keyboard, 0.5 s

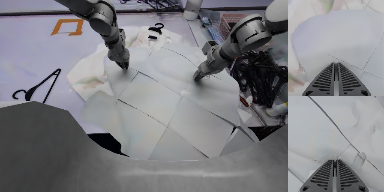R 296 526 425, -4 96 27, 98 -1 21, 7. L -118 516 503, 5 96 27, 99 0 -16, 9. Base. Head 0 60. Camera 653, 0 86 51, 100 1 0

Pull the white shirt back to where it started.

R> a8 w5 L> a9 f1 w1
